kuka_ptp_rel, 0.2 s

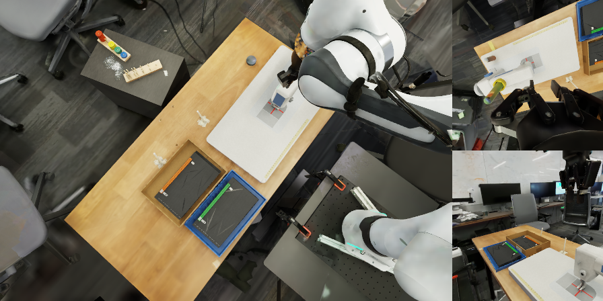R joints -6 -2 -10 -122 -3 122 4, 519 -151 361, 2 -3 -100, 32 95 -2, 44. Camera 454 226 1007, 12 -14 -98, -76 -65 0

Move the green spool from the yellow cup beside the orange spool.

PTP_REL {A1 -1.47, A2 1.95, A3 -1.30, A4 2.81, A5 0.31, A6 -0.88, A7 -6.67}
GRIP(56.4)
